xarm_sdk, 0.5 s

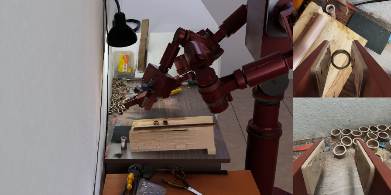R 563 -74 51, 87 -14 -48, -16 -99 -1, 29. L 484 158 148, 41 16 -90, 46 -88 6, 19. Camera 477 1779 890, 0 -92 -40, -100 0 0
right.set_servo_cartesian([562.7, -74.2, 51.4, -179.0, -61.4, -10.3])
right.set_gripper_position(336)
left.set_servo_cartesian([484.1, 157.8, 147.9, 176.4, -25.9, 29.3])
left.set_gripper_position(215)

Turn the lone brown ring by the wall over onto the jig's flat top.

right.set_servo_cartesian([573.2, -74.9, 43.4, -179.1, -61.6, -10.1])
right.set_gripper_position(309)
left.set_servo_cartesian([492.0, 168.4, 126.6, 181.4, -40.2, 15.0])
left.set_gripper_position(71)
